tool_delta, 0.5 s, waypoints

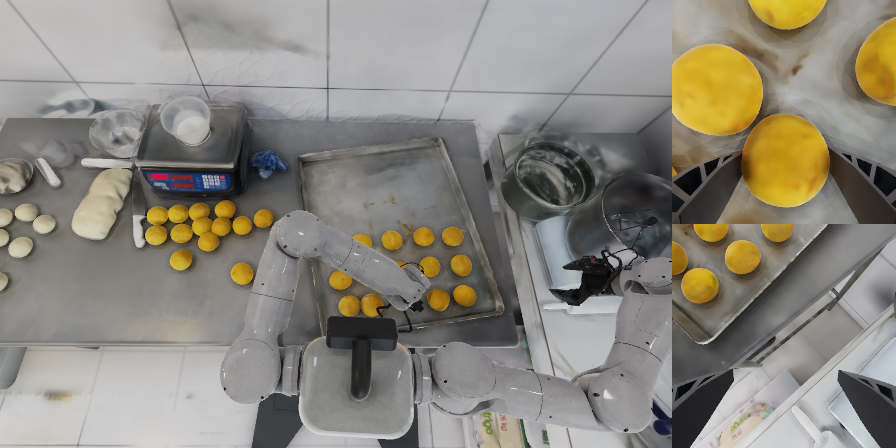R 671 980 263, -33 90 29, 65 0 76, 89. L 227 1111 249, 15 98 15, 69 0 -72, 73. Camera 1135, 1 91 41, 100 -1 0

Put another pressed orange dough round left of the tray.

R499499500500500500501 L500503500499500500511
